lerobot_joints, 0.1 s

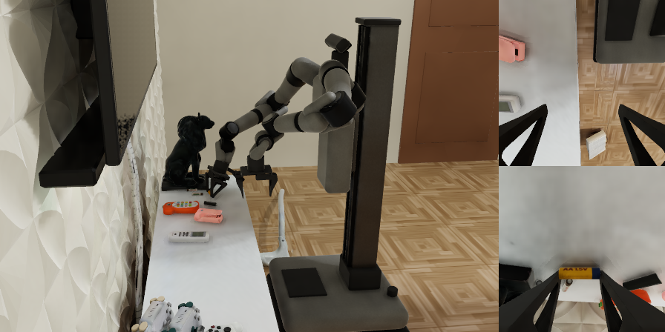R joints -26 47 -46 -109 -96 -47 -43, 440 -119 16, 37 10 -92, -25 97 0, 49. L joints -53 72 -76 -141 -6 57 -57, 296 173 126, -3 -1 -100, -100 1 3, 89. Camera 497 1795 823, -10 -93 -34, -99 11 0
{"right_j1.pos": -26.1, "right_j2.pos": 46.6, "right_j3.pos": -46.3, "right_j4.pos": -109.2, "right_j5.pos": -96.3, "right_j6.pos": -47.4, "right_j7.pos": -42.7, "right_grip.pos": 55, "left_j1.pos": -53.3, "left_j2.pos": 72.3, "left_j3.pos": -75.5, "left_j4.pos": -140.9, "left_j5.pos": -5.9, "left_j6.pos": 57.4, "left_j7.pos": -56.9, "left_grip.pos": 99}

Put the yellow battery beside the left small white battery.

{"right_j1.pos": -26.1, "right_j2.pos": 46.4, "right_j3.pos": -46.2, "right_j4.pos": -109.0, "right_j5.pos": -96.4, "right_j6.pos": -47.5, "right_j7.pos": -42.3, "right_grip.pos": 45, "left_j1.pos": -53.3, "left_j2.pos": 72.3, "left_j3.pos": -75.5, "left_j4.pos": -140.9, "left_j5.pos": -5.9, "left_j6.pos": 57.4, "left_j7.pos": -56.9, "left_grip.pos": 99}
